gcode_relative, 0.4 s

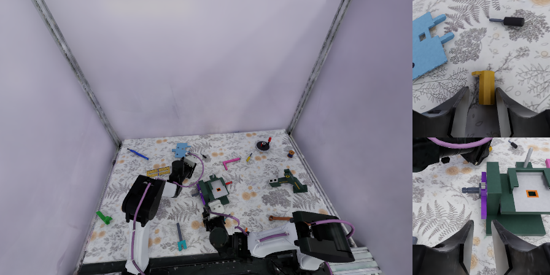R 218 35 127, 95 27 -13, 28 -96 1, 24. L 517 112 23, 85 -39 -34, -48 -84 -24, 34. Camera -95 53 879, 70 -5 -72, -9 -100 -2

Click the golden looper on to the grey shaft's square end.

T2 G91 G1 X0.8 Y1.3 Z-0.7
